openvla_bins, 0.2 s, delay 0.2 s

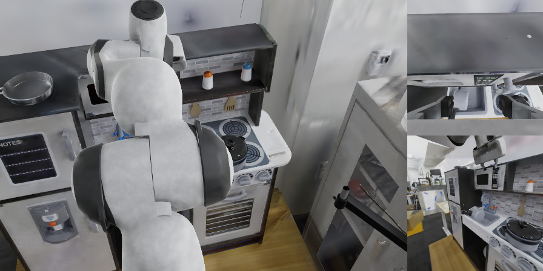R -154 -163 1099, -12 37 92, 97 -16 19, 65. Camera 991, 2 -72 -69

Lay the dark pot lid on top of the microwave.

147 139 139 129 130 130 214
